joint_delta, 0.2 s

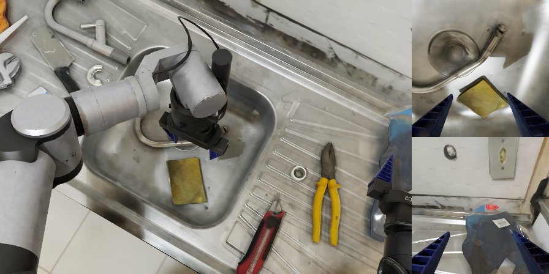R joints -10 -9 -4 -116 -18 45 -96, 533 -217 225, 95 15 -28, 15 -99 -4, 103. L joints -64 44 -59 -66 79 82 54, 400 197 63, -12 -7 -99, 5 -100 6, 89. Camera 185 45 1029, 25 14 -96, 49 -87 0

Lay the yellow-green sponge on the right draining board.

L544524539455503514344514
